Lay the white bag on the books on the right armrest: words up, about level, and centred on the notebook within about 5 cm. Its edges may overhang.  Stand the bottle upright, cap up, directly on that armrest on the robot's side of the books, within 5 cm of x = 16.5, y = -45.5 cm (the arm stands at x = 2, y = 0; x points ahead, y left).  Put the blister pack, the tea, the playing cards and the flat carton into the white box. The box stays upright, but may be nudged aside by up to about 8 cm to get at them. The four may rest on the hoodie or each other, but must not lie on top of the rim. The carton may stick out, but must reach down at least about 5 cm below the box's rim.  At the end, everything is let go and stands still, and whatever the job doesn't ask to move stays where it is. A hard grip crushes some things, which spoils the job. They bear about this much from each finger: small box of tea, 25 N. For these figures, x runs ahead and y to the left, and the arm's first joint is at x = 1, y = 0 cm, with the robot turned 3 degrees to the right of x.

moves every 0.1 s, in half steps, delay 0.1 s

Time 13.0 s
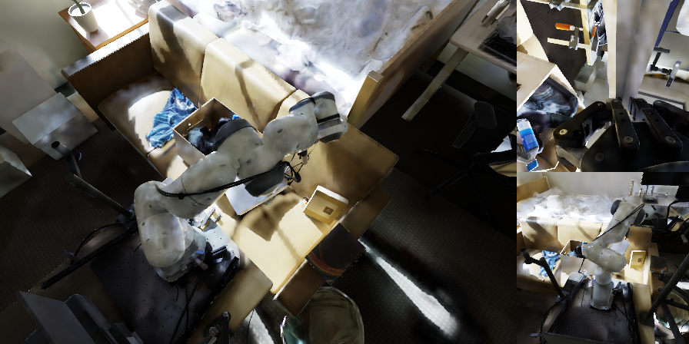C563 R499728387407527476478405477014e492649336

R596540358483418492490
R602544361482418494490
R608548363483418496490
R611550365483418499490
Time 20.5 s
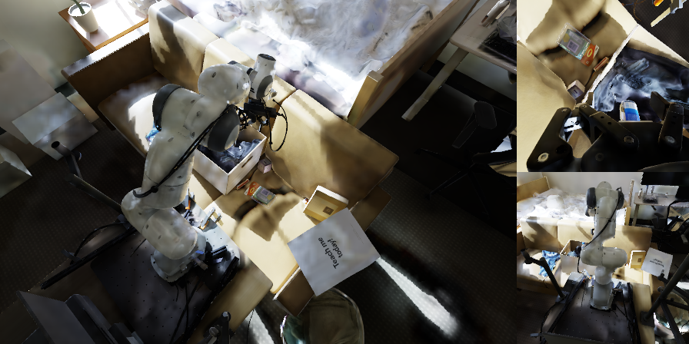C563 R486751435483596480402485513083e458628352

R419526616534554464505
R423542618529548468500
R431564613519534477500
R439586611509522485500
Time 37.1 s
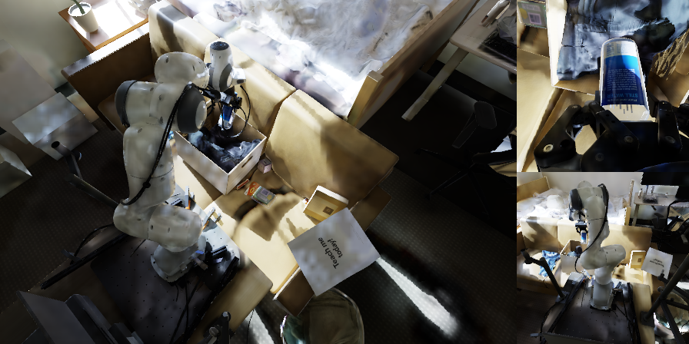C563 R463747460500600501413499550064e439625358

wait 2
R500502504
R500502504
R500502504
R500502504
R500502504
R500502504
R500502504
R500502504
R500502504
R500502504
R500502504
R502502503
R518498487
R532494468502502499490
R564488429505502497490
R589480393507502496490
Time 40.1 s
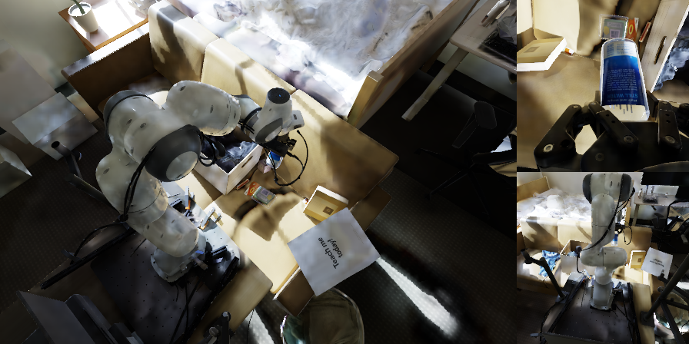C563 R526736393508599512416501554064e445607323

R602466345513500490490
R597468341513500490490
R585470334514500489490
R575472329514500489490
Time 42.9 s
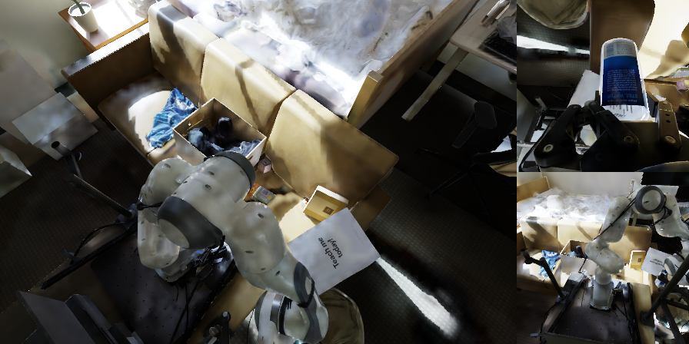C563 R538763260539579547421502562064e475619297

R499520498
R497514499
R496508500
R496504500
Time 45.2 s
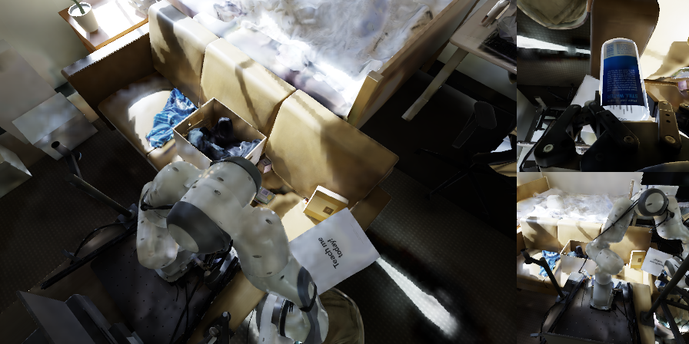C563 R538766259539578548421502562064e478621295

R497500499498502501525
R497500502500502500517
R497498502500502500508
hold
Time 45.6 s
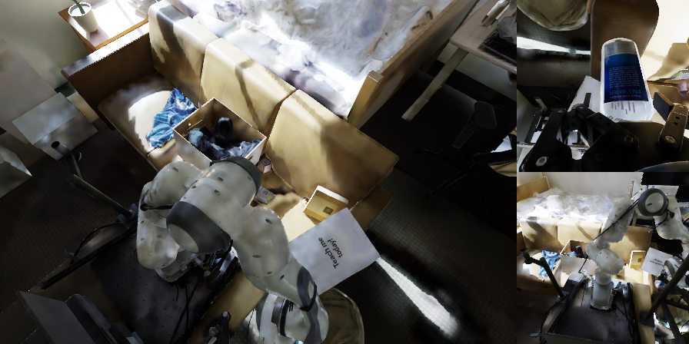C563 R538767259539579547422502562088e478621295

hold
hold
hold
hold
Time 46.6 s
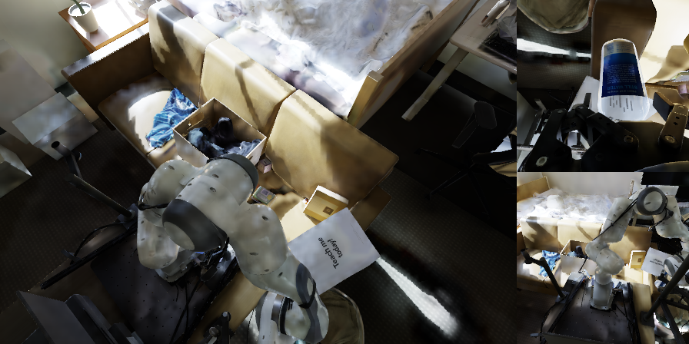C563 R537763258536582543421502561088e473618297

R500376519475504520500
R506364541473504521500
R510386550481504514500
R514400569486506511500
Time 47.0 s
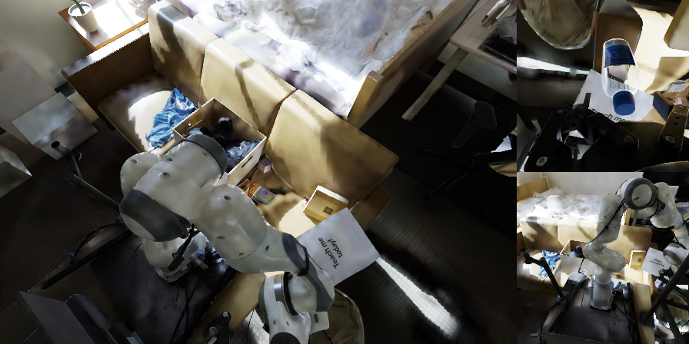C563 R538747259525593529421502561088e456609298

R509420563489508509500
R510420569485508514500
R514426560486508511500
R520424589482516513500
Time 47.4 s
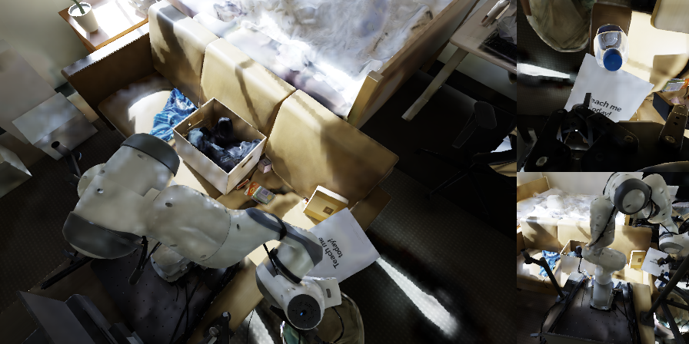C563 R540737268519596522421501561088e441604292

R512446568487516510500
R510446592483522515500
R506454616484530519500
R507454644481538523500
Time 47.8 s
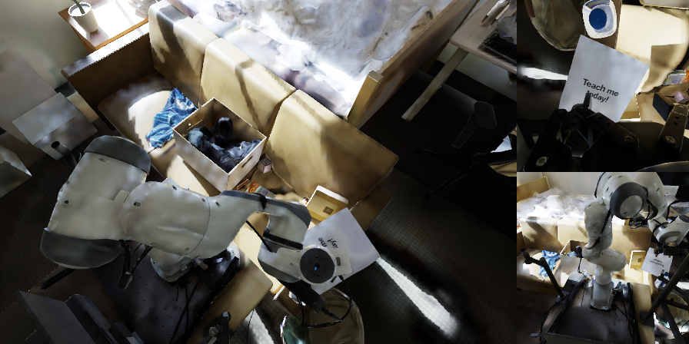C563 R544726285516598513426503567088e432603290

R510458649483540525500
R514462640481540526500
R515470611481536523500
R518480590480532522500
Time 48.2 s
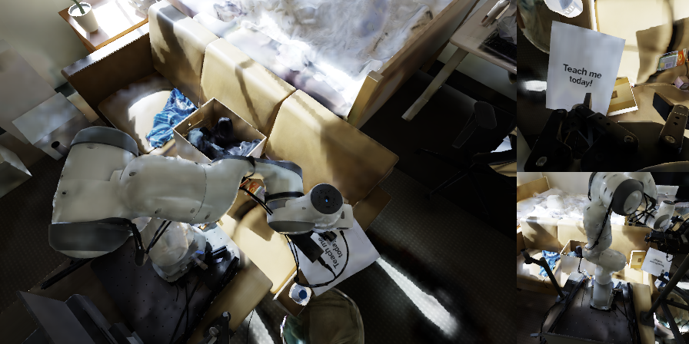C563 R545718312510599507438501579088e431603295

R518492559483526518500
R516502537484522517500
R514510510487516513500
R510512494489512512500
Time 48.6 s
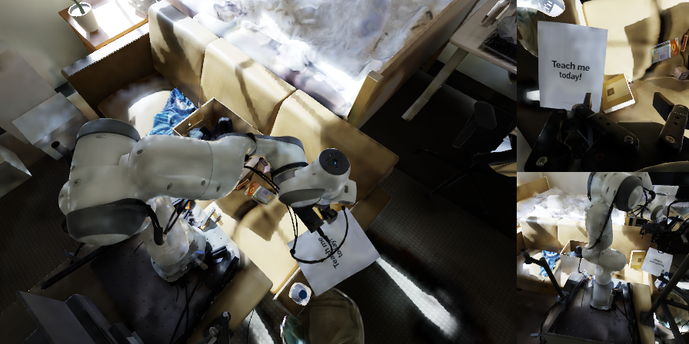C563 R546715323506600503445501584088e434603298

R507514484490508511500
R506514482490506511500
R504512483492506510500
R504512483492506510500
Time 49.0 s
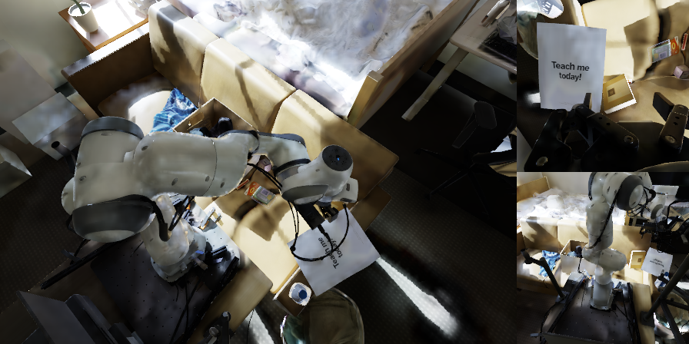C563 R547715323505600502447501585088e435603300

R505512485493504507500
R506510487493502504500
R504506491
R501502494
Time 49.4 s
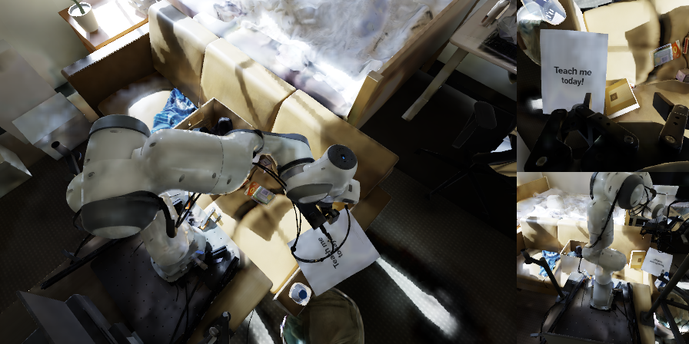C563 R547717321501600498448503585088e438603301

hold
R498496501
R497496502
R497496502
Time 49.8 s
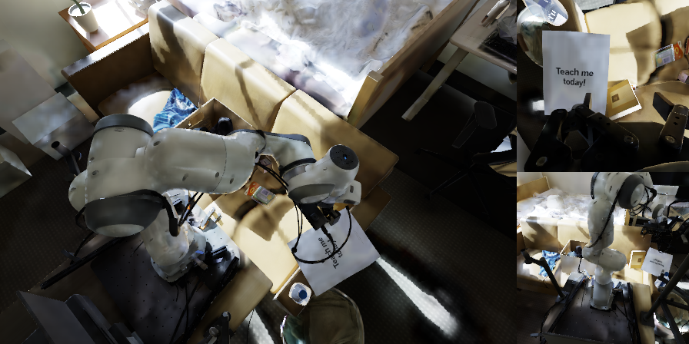C563 R548717320501600497448503586088e439603301

R495498503
R497498502
R496498500
R496498500
R496498500
R496500500
R496500500
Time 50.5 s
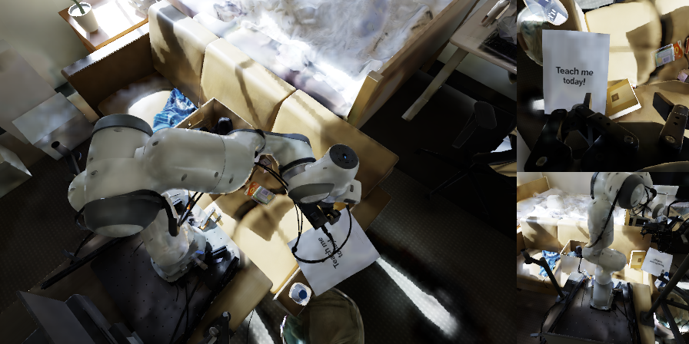C563 R548716321502600498448503585088e438603301

R494502499
R494502499
R497502499
hold
hold
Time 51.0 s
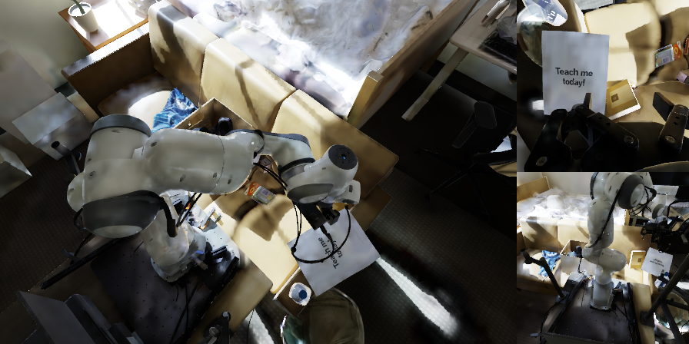C563 R547717320501600498448503585088e438603301

hold
R503502498e504500502
R508508495494492499500e510502508
R515516491486482500500e520504513
R527528486478470499500e534506524
R540540485469456500500e552510534
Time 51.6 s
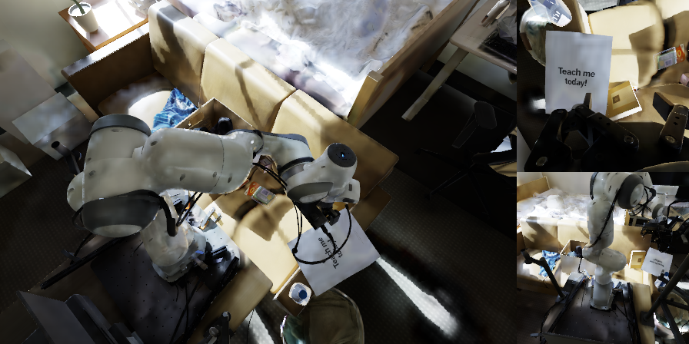C563 R547717319502600494445506583088e438603302

R553554483463446502500e569516542
R570564487459434502500e586522548
R581574494457424506500e600528551
R589584506454416510500e610536552
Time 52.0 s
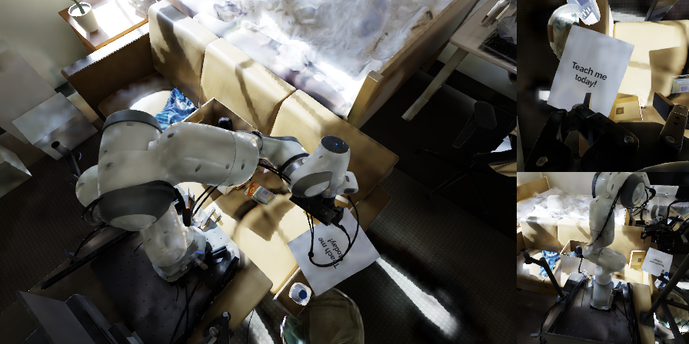C563 R552723316507596473423522559088e445605306

R592596519456410513500e619544548
R592606535458404516500e623554543
R590616550461400520500e625560535
R586624567464396522500e626568528
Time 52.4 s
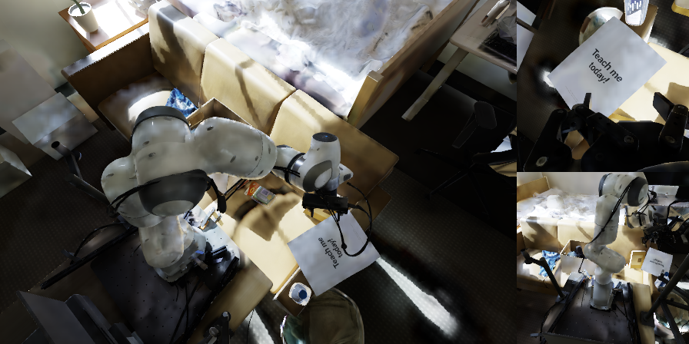C563 R561734318517589458405527518088e456609311

R579632585470394523500e625574519
R568636599475396525500e622580511
R557638611480398524500e617584503
R546634620486402523500e608586496
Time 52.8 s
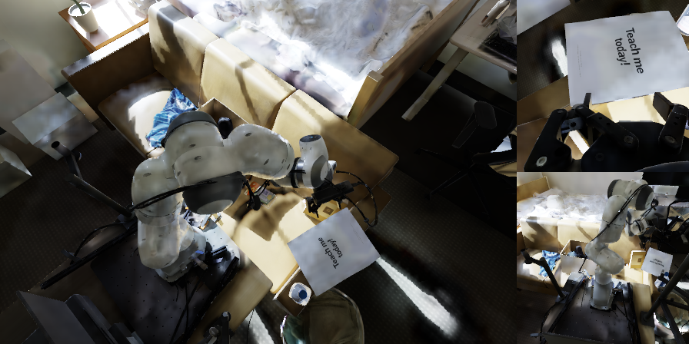C563 R569750329532583455408516463088e471617314

R535626624490406522500e601586489
R526616625494412520500e592586485
R519604622499420517500e583582482
R513592616501428513500e573578481
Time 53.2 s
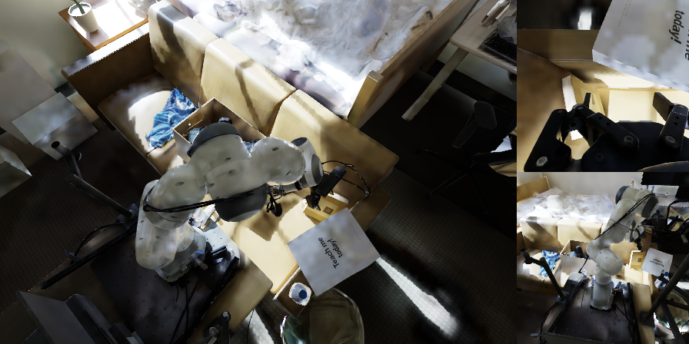C563 R572765347544583467435504425088e483626313

R509580605503438512500e563572480
R505566588504448510500e554566481
R505554572505460508500e543556483
R506542551504472507500e534544486
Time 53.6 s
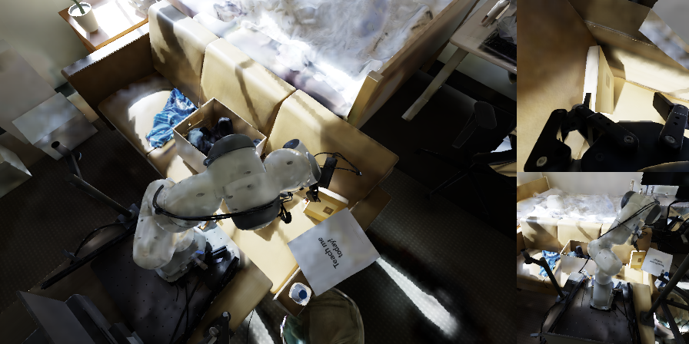C563 R572774361549585480460502408088e490634311

R506534532504482507500e525534491
R505528520503490505500
R504524514503494505500
R503522512501494506500
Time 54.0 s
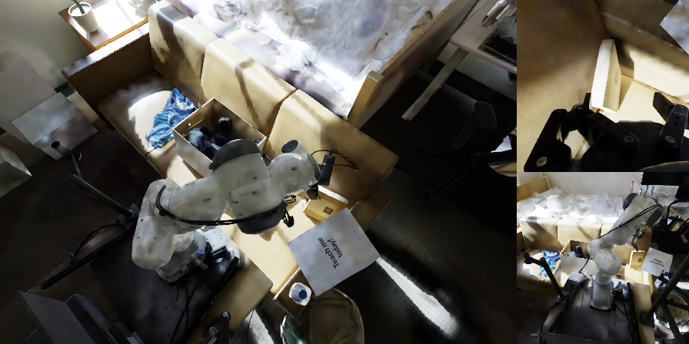C563 R572776365550585485468502405088e492637310

R502522511501496506500
R501522509501496506500
R501522506503498505500
R500518504
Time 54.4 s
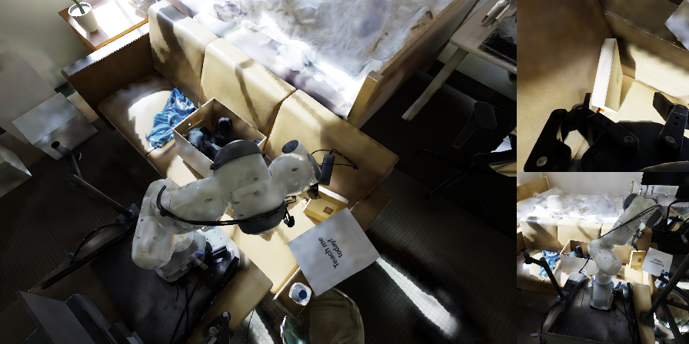C563 R572777366550586486469502405088e493638309

R501512502
R502504499
hold
R499496498
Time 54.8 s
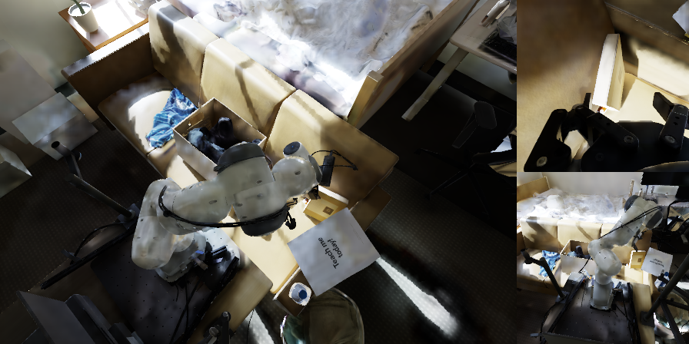C563 R572779366549586487470503405088e494639309

R498496497
R498496497
R498496497
R497496499
R497494499
R497494499
R497494499
R497494499
R497496499
R498498497
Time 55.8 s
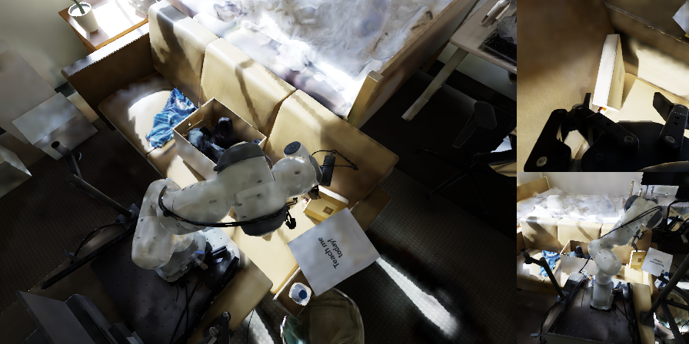C563 R573779367549587487469503405088e494639309

R497498495
R495500496
R496500498
hold
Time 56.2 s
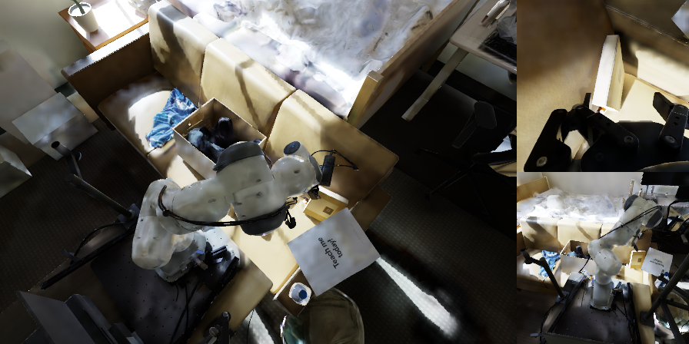C563 R572778366549586487470503405088e494639310

hold
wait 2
R511510507499504506493
R521518515497506511493
R536530524495508519486
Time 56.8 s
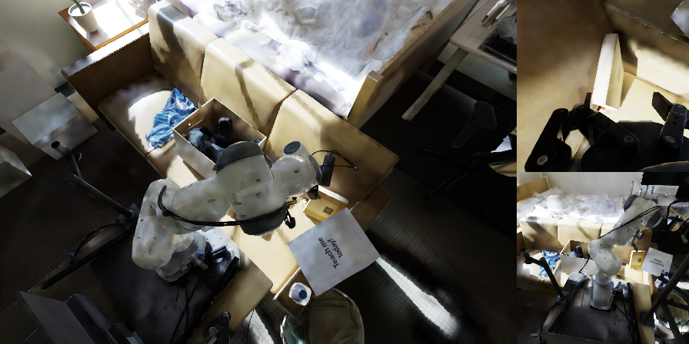C563 R572779366547587486468502405084e494639310

R552542534495510522491
R555558536495510522488
R553570536497510521494
R541576521498506515500
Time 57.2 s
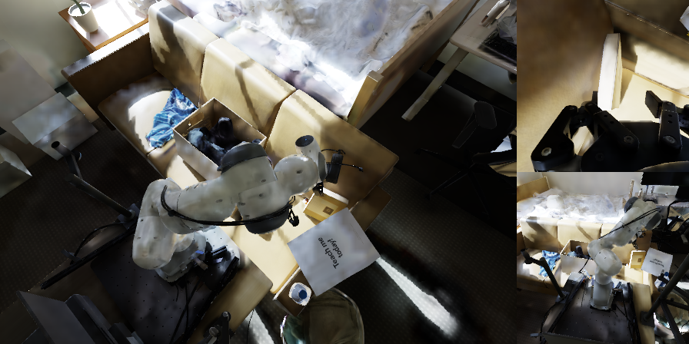C563 R577780368538591482463497407069e496643311

R533578508499504510500
R527574498500502507500
R523570491
R523566488
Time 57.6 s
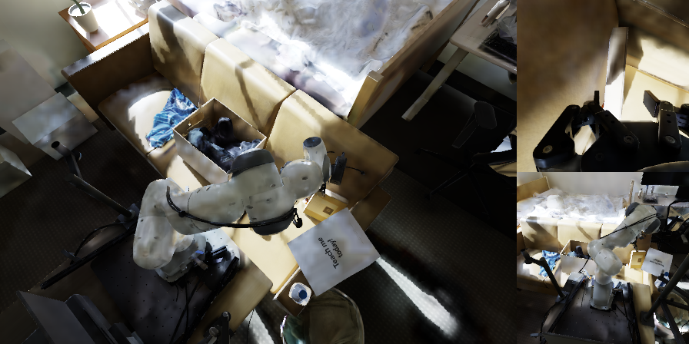C563 R580788369533592481461495408066e500652312

R523566488
R523566488
R524566490
R523564491
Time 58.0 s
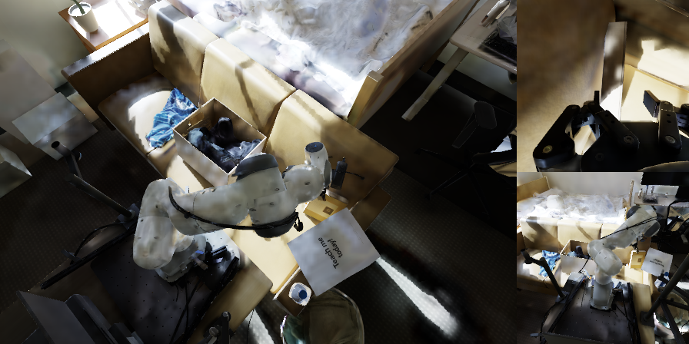C563 R581795366531593480460493409066e502657312

R522562493
R521548499
R518538503
R516528507501496497460
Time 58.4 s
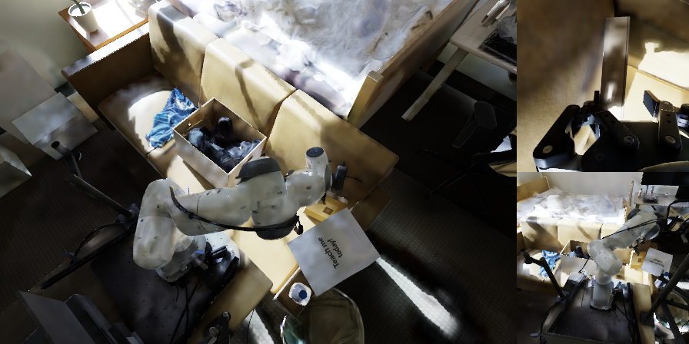C563 R582800364531593480460493409066e504661312

R513522506501496497460
R512522504501496497460
R512522504501496497460
R509522504499498498460
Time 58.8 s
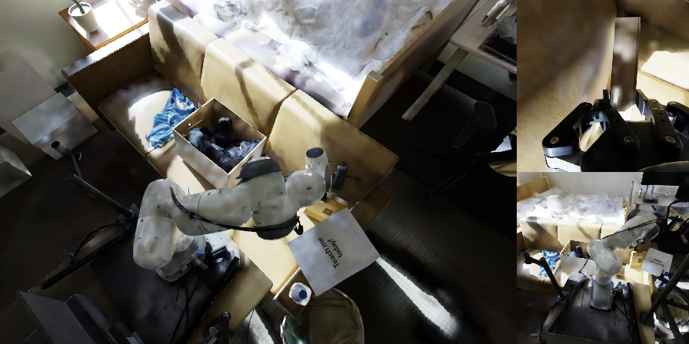C563 R583801365532593480461494408039e504662312

R507520503500500500466
R507520503500500500466
R507520503500500500467
R507520503
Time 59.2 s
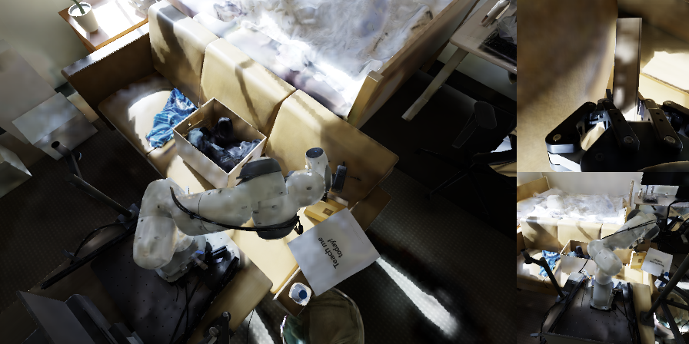C563 R583801365532592480462493408034e504661312

R507520503
R507520503
R507520503
R500504504
R494488506
R469468515
R445450525
R427436534
R417428540502502499469
R426430532502502499470
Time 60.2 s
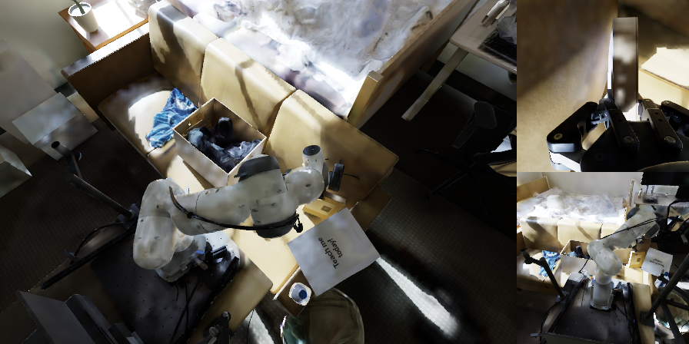C563 R576798368532593481463493407030e502658313

R440434521501502497471
R462448507
R476458496
R485468491498504497490
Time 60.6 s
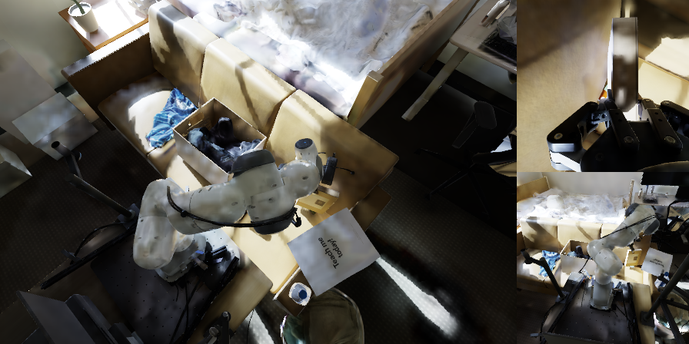C563 R570793372532593482464494407030e501653313

R489474490498506497490
R492476491498506497490
R494474490498504497490
R495476492
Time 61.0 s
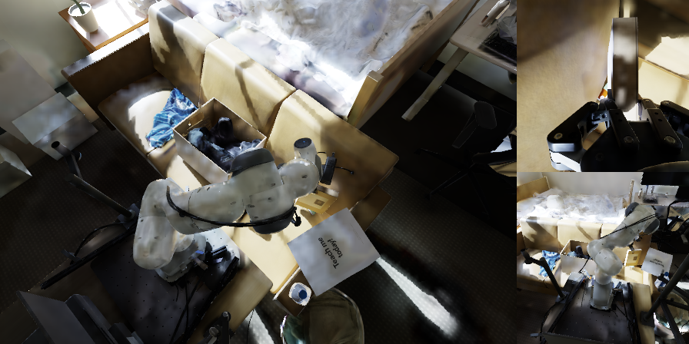C563 R570792372532593482463495407029e500651313

R495480492
R496488493
R498496497
hold
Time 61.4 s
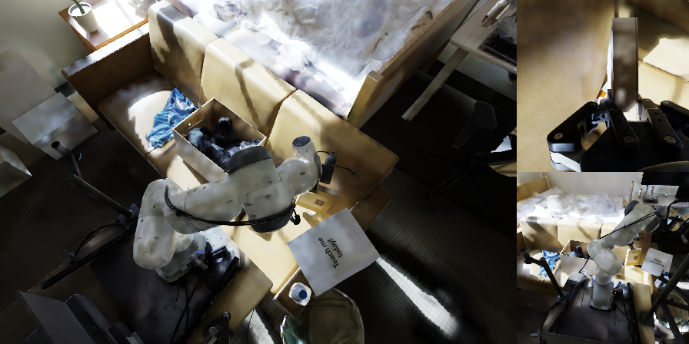C563 R569789371533592480462494408029e499648313

R503504501
R503506501
R502506503
R502506503
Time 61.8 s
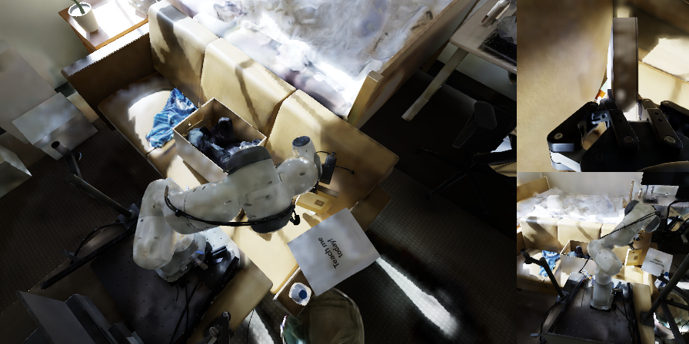C563 R569789371533592480462494408029e498648313

R501506506
R501506506
R502506503
R502506503
R504504502
R504502502
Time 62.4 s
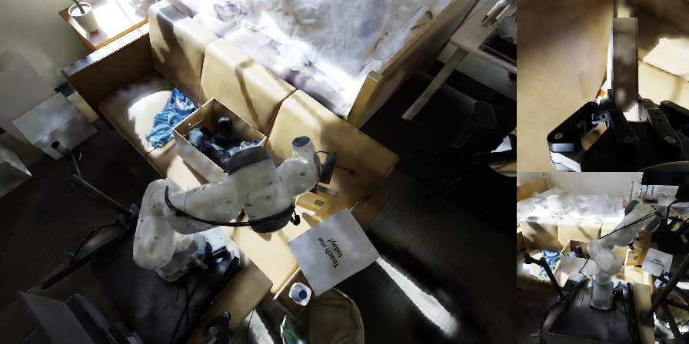C563 R568789371533592480462494408029e499648313

R507500503
R507500503
R506500501
hold
